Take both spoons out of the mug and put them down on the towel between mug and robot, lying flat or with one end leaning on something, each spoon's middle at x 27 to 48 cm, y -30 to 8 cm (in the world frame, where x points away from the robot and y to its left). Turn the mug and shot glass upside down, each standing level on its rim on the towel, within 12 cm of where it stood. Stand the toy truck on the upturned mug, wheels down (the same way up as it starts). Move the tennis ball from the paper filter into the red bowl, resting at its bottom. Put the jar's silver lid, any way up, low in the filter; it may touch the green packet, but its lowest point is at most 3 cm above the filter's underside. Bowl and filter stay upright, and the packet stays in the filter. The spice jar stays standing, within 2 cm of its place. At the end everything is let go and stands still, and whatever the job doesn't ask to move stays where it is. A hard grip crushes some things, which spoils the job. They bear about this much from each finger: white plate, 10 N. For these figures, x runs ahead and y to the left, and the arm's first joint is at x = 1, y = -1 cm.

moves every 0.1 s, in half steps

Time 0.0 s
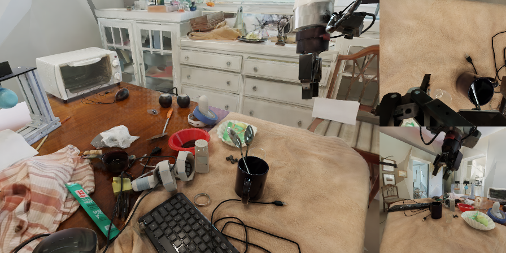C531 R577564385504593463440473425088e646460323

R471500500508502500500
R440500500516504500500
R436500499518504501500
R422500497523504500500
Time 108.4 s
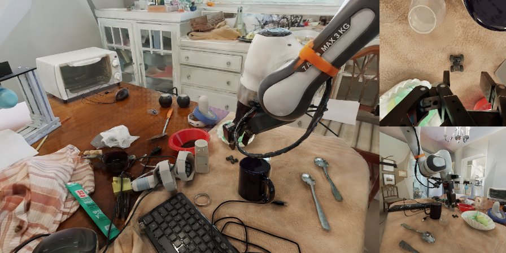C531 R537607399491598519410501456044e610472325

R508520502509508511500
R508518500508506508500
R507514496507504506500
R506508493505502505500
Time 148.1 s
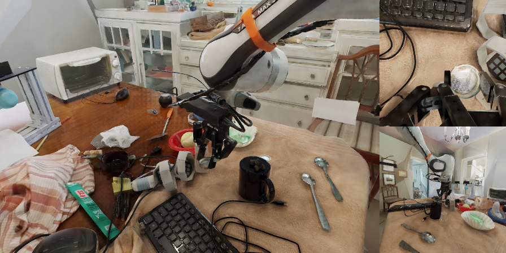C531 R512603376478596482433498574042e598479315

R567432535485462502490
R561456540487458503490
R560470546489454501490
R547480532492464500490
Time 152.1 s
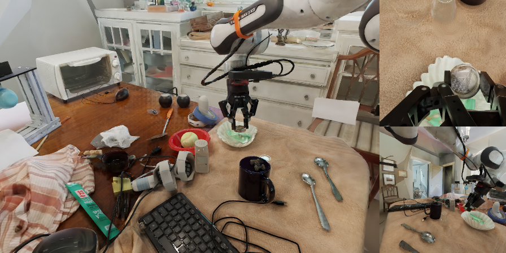C531 R543606422505587450402494480042e595505358

hold
R501524498
R501550498
R501568498
R498582499
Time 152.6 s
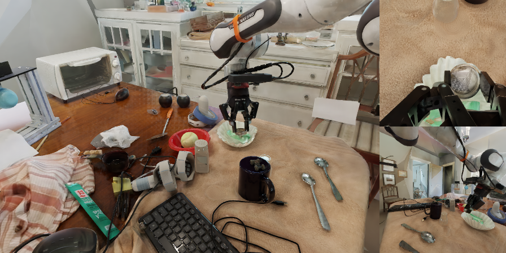C531 R545610421506586450402496480042e594507358

R493578502
R491568504
R486546504502502507490
R486528506502502509490
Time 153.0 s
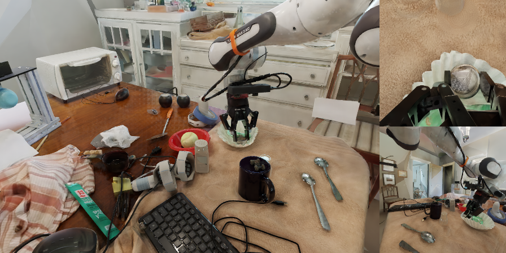C531 R546618421508586450402498480042e593510359

R484516506502500509490
R484514506502500509490
R484514506502500509514
R484514506502500509512
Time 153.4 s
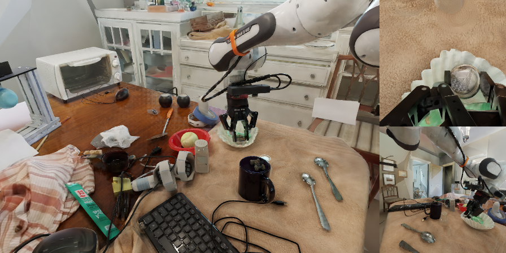C531 R545618421508586450402498481042e593511359

R486512504502500509512
R493510502500500506506
R498508501
R501504498
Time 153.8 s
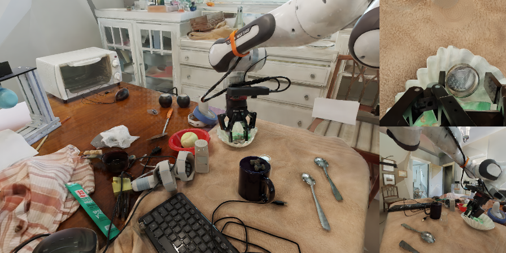C531 R543620422505587451402494481054e593511359

hold
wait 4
R501468498
R501440498
R501396498
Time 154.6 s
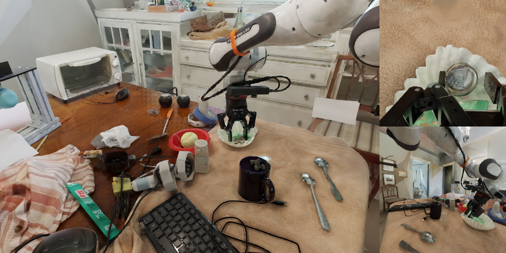C531 R543618422503587451402493481054e593510359

R505358495
R510334494
R514326494500500494500
R515350492500500492535
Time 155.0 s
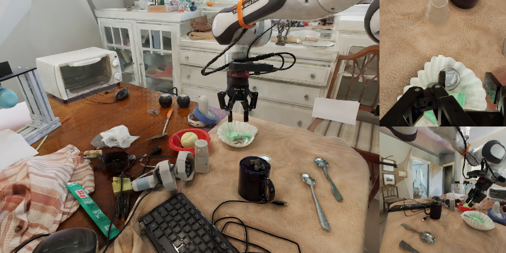C531 R541597423500587450403489480055e597502357

R517378492501500490535
R517426492501502488532
R516460494500502485524
R516482494500502485515
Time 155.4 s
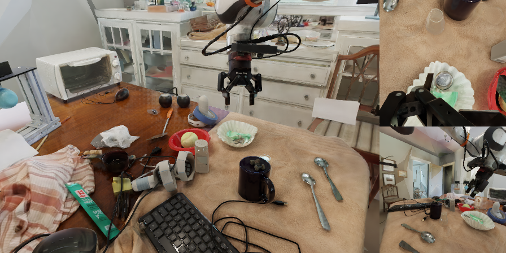C531 R541586422500587450403488480085e599497356

R516490496500500485507
R515492498501500488500
R515492500501500488500
R510492501503502490500
